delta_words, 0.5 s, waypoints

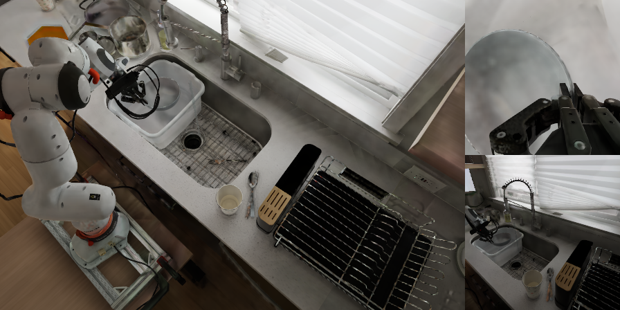R -395 1094 818, 48 87 -13, -82 39 -42, 5. Camera 1042, 0 89 45, 100 0 0

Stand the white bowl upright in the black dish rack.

R right 10 up 120 near 28 tipaway 1 tipleft 1 close 4
